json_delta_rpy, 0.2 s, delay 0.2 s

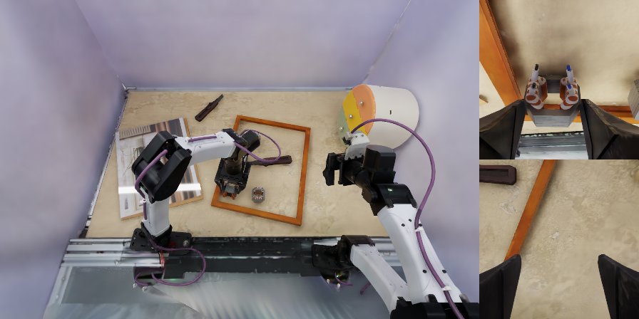R 254 -266 162, 73 18 -66, 25 -97 0, 78. L 210 89 39, -4 2 -100, -14 -99 -2, 55. Camera -118 30 856, 48 4 -88, 9 -100 0

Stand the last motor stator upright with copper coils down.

{"right": {"grip": 0.91}, "left": {"position": {"x": 0.1, "y": -5.3, "z": 10.3}, "rotation": {"roll": -1.2, "pitch": -8.0, "yaw": -0.2}, "grip": 0.16}}
